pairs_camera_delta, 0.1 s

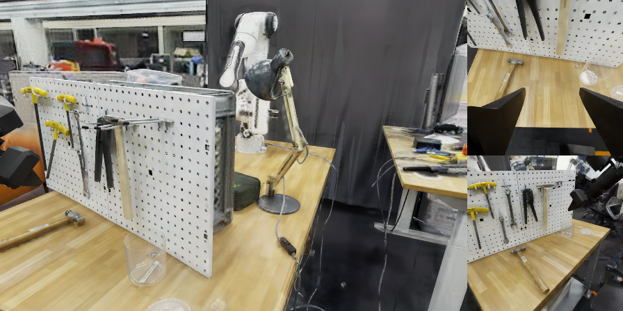R -392 39 538, 20 50 84, 91 22 -34, 72. Camera 466, 3 -95 -30

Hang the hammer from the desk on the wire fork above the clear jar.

position x=-28 y=+25 z=+53 rotation rx=-1.2 ry=-0.9 rz=+2.0 grip=-6
